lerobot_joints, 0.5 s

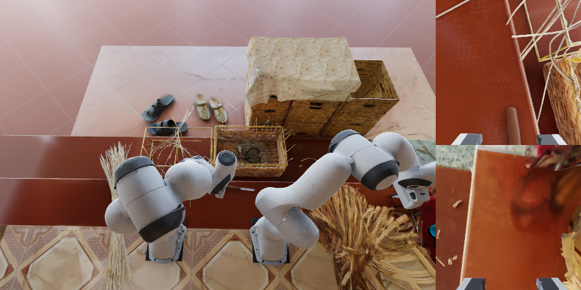R joints -45 37 -30 -106 26 131 37, 179 -845 241, 0 10 -100, -99 -14 -1, 38. L joints 6 -11 -65 -165 -22 158 -70, 214 -25 259, 3 3 -100, 97 -23 2, 39. Camera -181 -9 1385, 47 1 -88, 1 -100 -1
{"right_j1.pos": -45.3, "right_j2.pos": 37.5, "right_j3.pos": -30.4, "right_j4.pos": -105.6, "right_j5.pos": 26.4, "right_j6.pos": 130.7, "right_j7.pos": 36.7, "right_grip.pos": 48, "left_j1.pos": 5.7, "left_j2.pos": -11.2, "left_j3.pos": -64.6, "left_j4.pos": -164.6, "left_j5.pos": -22.2, "left_j6.pos": 157.8, "left_j7.pos": -69.6, "left_grip.pos": 49}

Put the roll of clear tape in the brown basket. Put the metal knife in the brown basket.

{"right_j1.pos": -52.4, "right_j2.pos": 43.2, "right_j3.pos": -30.4, "right_j4.pos": -98.2, "right_j5.pos": 27.1, "right_j6.pos": 127.5, "right_j7.pos": 34.2, "right_grip.pos": 48, "left_j1.pos": 4.2, "left_j2.pos": 13.5, "left_j3.pos": -52.6, "left_j4.pos": -157.1, "left_j5.pos": 36.6, "left_j6.pos": 162.2, "left_j7.pos": -121.7, "left_grip.pos": 51}
